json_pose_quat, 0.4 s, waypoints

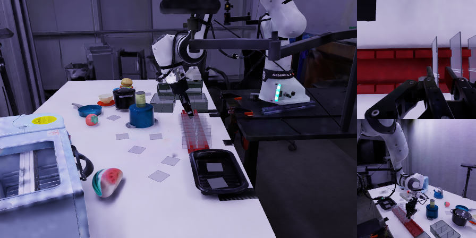R 393 114 59, -37 0 -93, -1 100 0, 22. Camera 500 1313 534, -4 -92 -38, -100 5 0
{"arm": {"position": [0.393, 0.114, 0.059], "rotation": [0.190, 0.003, -0.982, 0.000], "gripper": 0.022}}

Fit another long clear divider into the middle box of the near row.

{"arm": {"position": [0.393, 0.111, 0.055], "rotation": [0.188, 0.007, -0.982, 0.001]}}
